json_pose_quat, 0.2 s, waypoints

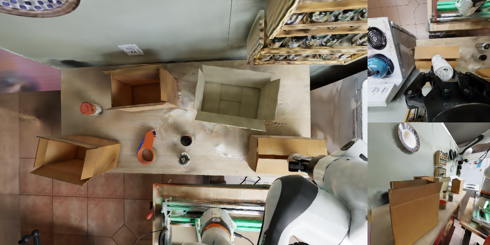R 339 -259 353, 0 0 -100, 3 100 0, 50. Camera 449 -2 1062, 1 14 -99, 0 -99 -14
{"arm": {"position": [0.339, -0.259, 0.353], "rotation": [0.002, -0.014, -1.000, 0.000], "gripper": 0.050}}

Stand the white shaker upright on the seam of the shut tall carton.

{"arm": {"position": [0.344, -0.259, 0.331], "rotation": [0.003, -0.014, -1.000, -0.001], "gripper": 0.010}}
